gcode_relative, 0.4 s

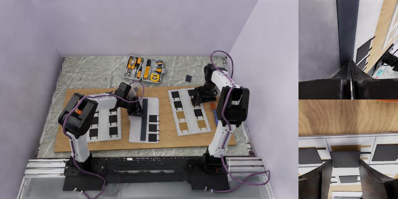R 367 -297 45, -2 -1 -100, -99 -10 2, 43. L 280 17 33, 8 -71 -70, 4 -70 72, 0. Camera -164 10 964, 50 -2 -86, -1 -100 2

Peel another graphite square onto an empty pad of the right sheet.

T1 G91 G1 X-2.3 Y-4.7 Z-13.6 A-0.2 B1.1 C-0.4 S33.3
T2 G91 G1 X0.0 Y0.6 Z0.0
